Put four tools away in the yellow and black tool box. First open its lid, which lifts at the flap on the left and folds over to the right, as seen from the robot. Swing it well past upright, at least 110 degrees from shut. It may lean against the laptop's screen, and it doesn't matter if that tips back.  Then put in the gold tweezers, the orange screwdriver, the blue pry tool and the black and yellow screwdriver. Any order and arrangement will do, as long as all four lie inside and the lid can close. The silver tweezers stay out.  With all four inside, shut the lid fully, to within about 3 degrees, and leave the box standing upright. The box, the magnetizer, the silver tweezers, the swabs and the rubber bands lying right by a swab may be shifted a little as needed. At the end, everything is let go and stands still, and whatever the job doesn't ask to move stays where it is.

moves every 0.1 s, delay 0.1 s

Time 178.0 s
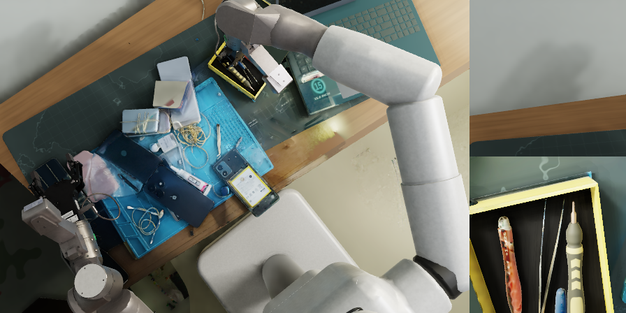C583 R501757339497600503425500434006e566668297 L405721273456528585589499546071e472746159

R499518498500499500507
R499514497
R499507499500500500514
R499503499500500500506e496494498
Re496493498
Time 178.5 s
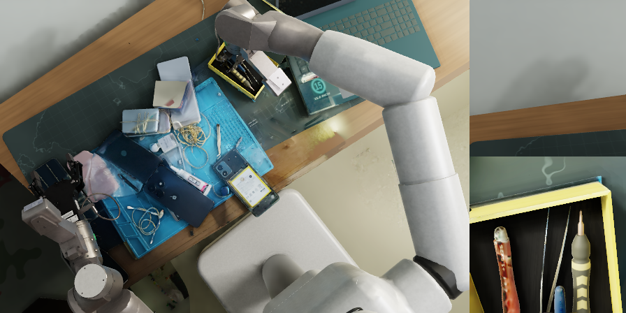C583 R501763338497600503426500433014e566671297 L405721273456528585589499546071e472746159

R501499501
R500499501
hold
hold
hold
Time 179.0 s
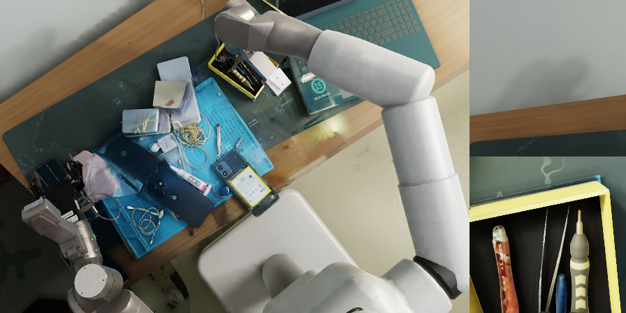C583 R501763338497600504426500433013e566668297 L405721273456528585589499546071e472746159

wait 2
R500483500
R500467500
R506453505501500505500
R514450509502499508500
R532457518503498518511
R544466522504496526511
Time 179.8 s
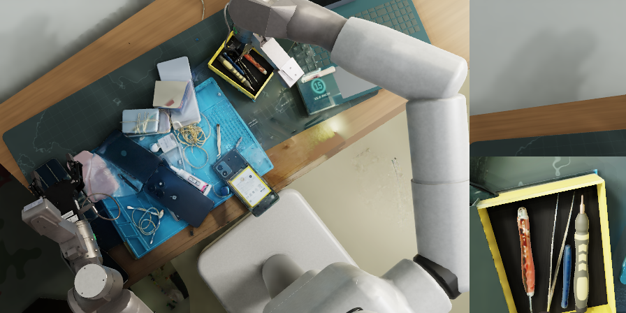C583 R506744341485599506428493430016e582663296 L405721273456528585589499546071e472746159

R557473524503497530509
R556475522502496531500
R548481518502497525500
R541485515502498520500e546510478
R523492508501500510500
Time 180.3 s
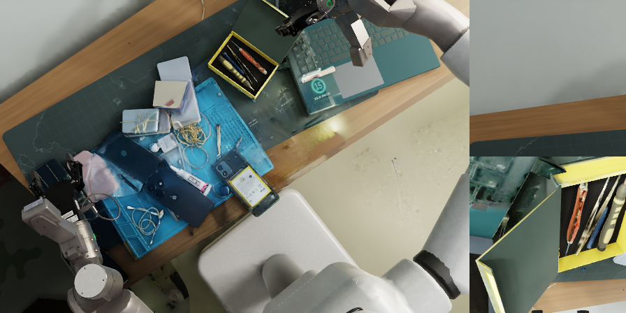C583 R530733352442581508443466425024e618670291 L405721273456528585589499546071e472746159

R507497503
R499498501
hold
hold
R506506508492499505500
R513513515484499509500
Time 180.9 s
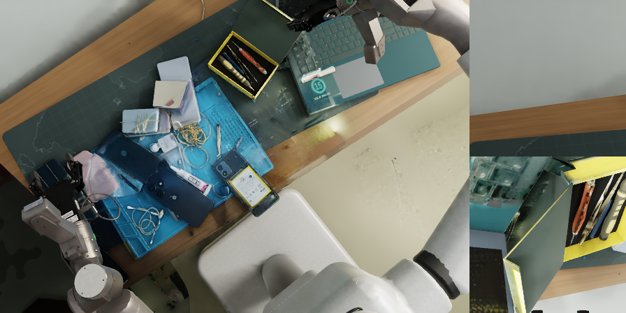C583 R532732352437578503447460426024e621671290 L405721273456528585589499546071e472746159

R518522519484501508500
R514523514486500507500
R506523505491500503500
R501522499496501500500
R495517492
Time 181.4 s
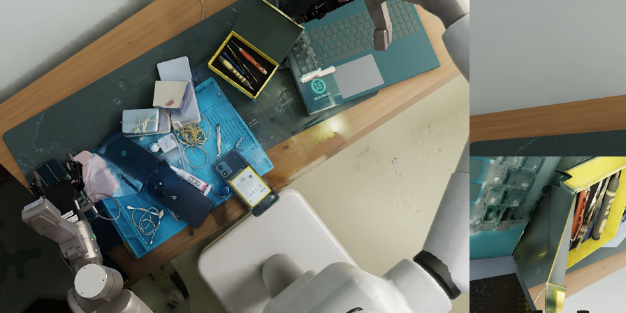C583 R537741357429570489452440436024e612673294 L405721273456528585589499546071e472746159

R493516490
R494509491
R496504493
R496497494503500498500
R495494493505500496500
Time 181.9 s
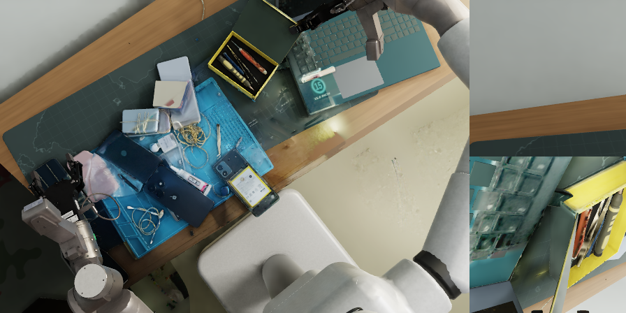C583 R535746354431571490450442435024e614674293 L405721273456528585589499546071e472746159

R488483486512499491500
R483478480518498485500
R476475472521496483500
R476481471522496481500
R476488469520496480500
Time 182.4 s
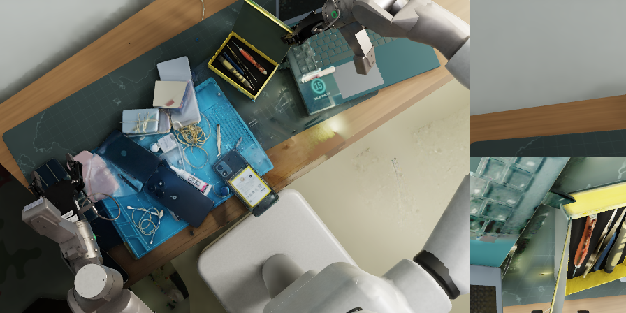C583 R528740346454588514439480423024e619670291 L405721273456528585589499546071e472746159

R476493469519497480500
R478499472517497481507
R481504475514498482507
R482509477509498486515
R483511479506499490511
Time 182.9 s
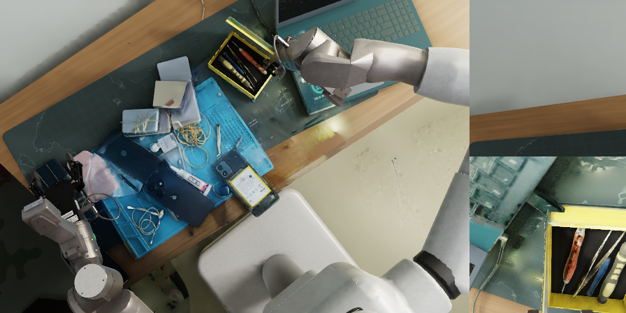C583 R519740334482591537440519422034e608665295 L405721273456528585589499546071e472746159

R487516482503500493516
R488520484500500494511
R492525487499500496515
R493526490500500498510
R497524493499500498513
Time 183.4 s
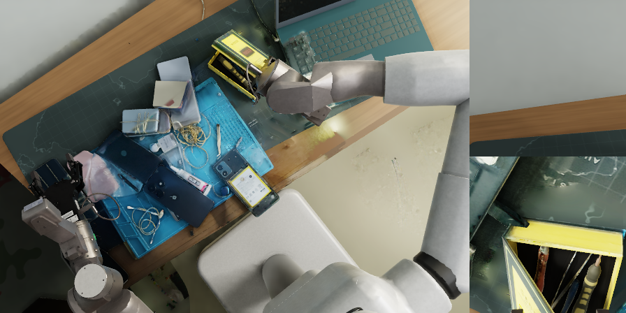C583 R514750327490592539441526423056e596664298 L405721273456528585589499546071e472746159

R498521495499499499508
R498517498500500500509
R500515498500500500505
R498509496
R496504493
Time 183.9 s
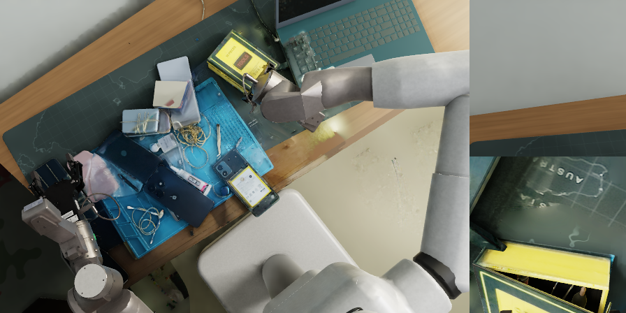C583 R513757326490592538442526423068e593667299 L405721273456528585589499546071e472746159

R496501494
R498501497
hold
hold
R499490499
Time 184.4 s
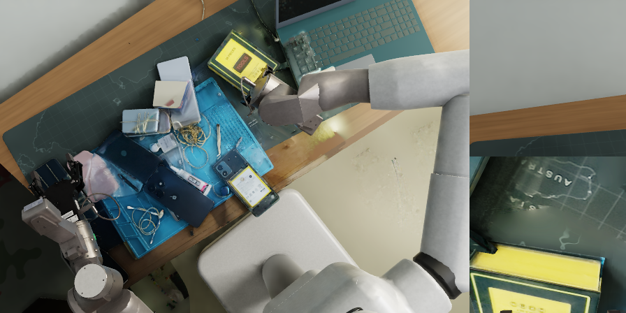C583 R512757324490592538442526423068e593666299 L405721273456528585589499546071e472746159

R498480498
R494472507497500503500
R493470515494500505500
R495473521495501506500
R496477519495501506500
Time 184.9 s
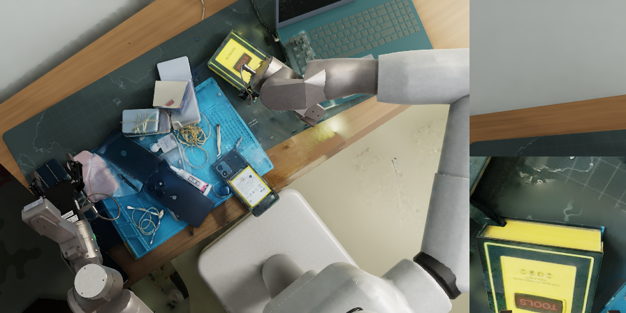C583 R510746328486594532441518421068e595664298 L405721273456528585589499546071e472746159

R498488511497501503500
R499494506
hold
hold
hold
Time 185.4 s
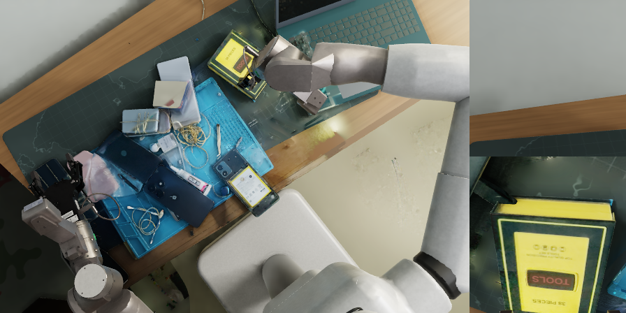C583 R510743330483594529440514421068e596663298 L405721273456528585589499546071e472746159

hold
hold
hold
hold
hold
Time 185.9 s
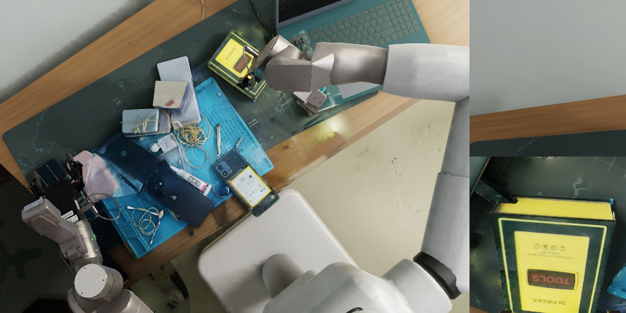C583 R510743330483594529440514421068e596663298 L405721273456528585589499546071e472746159

hold
hold
hold
hold
hold
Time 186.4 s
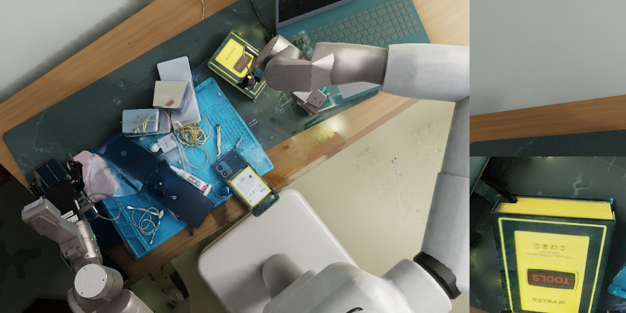C583 R510743330483594529440514421068e596663298 L405721273456528585589499546071e472746159

done
